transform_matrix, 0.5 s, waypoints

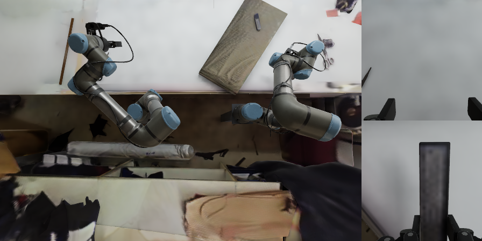R 312 -659 115, 1 -1 -100, 82 -57 1, 34. L 379 457 424, 47 -1 -88, -1 -100 0, 87. Camera -101 -12 1283, 4 8 -100, 0 -100 -8
right matrix: 0.568 0.823 0.008 0.312 0.823 -0.568 -0.005 -0.659 0.000 0.010 -1.000 0.115; gripper: 0.034
left matrix: 0.882 -0.011 0.472 0.379 -0.008 -1.000 -0.008 0.457 0.472 0.003 -0.882 0.424; gripper: 0.087

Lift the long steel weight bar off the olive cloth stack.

right matrix: 0.569 0.822 0.006 0.311 0.822 -0.569 -0.005 -0.659 -0.001 0.007 -1.000 0.032; gripper: 0.000
